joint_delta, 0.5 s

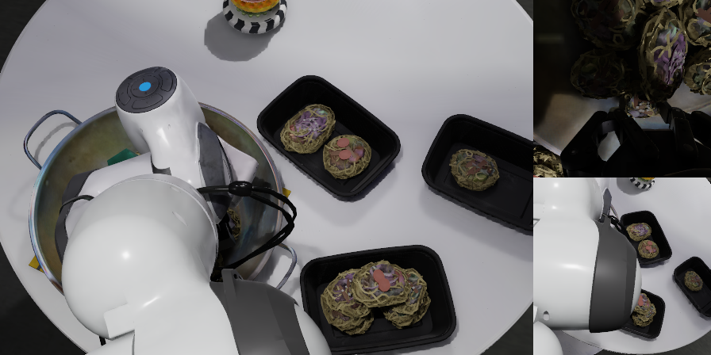R joints 0 45 -19 -102 5 140 88, 596 -223 23, -11 -15 -98, 96 -26 -7, 53. Camera 141 -13 1105, 40 -25 -88, -53 -85 0

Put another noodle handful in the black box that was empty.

R505476495495494482502460
